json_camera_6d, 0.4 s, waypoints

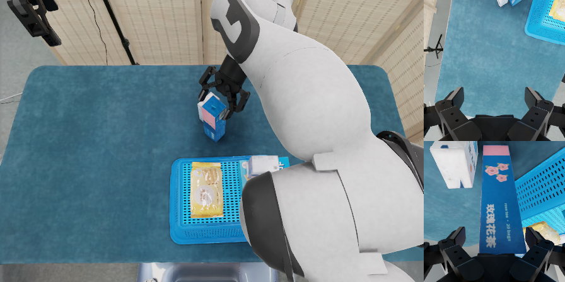R 4 -94 733, -45 74 50, 74 62 -27, 85. L -298 -220 479, 0 38 93, 28 89 -36, 85. Camera 830, 0 -38 -92
{"right": {"position": [0.004, -0.094, 0.733], "rotation": [0.508, -0.247, 0.825, 0.736, 0.622, -0.267], "gripper": 0.085}, "left": {"position": [-0.298, -0.220, 0.479], "rotation": [0.959, -0.263, 0.103, 0.282, 0.888, -0.364], "gripper": 0.085}}

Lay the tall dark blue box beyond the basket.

{"right": {"position": [0.004, -0.086, 0.728], "rotation": [0.491, -0.271, 0.828, 0.741, 0.630, -0.233], "gripper": 0.085}, "left": {"position": [-0.298, -0.220, 0.479], "rotation": [0.960, -0.262, 0.104, 0.282, 0.888, -0.364], "gripper": 0.085}}
